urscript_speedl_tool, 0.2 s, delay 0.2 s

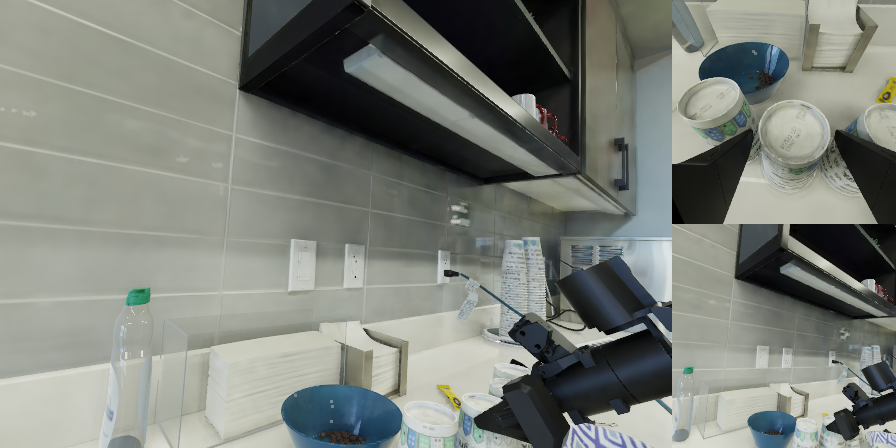R 214 189 428, -59 57 57, 70 1 71, 75. Camera 298, 0 -8 100, 100 -6 0

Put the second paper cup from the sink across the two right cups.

speedl(in_tool([-0.002, -0.002, 0.010, -0.02, 0.01, -0.03]), a=5)
rq_move(45)
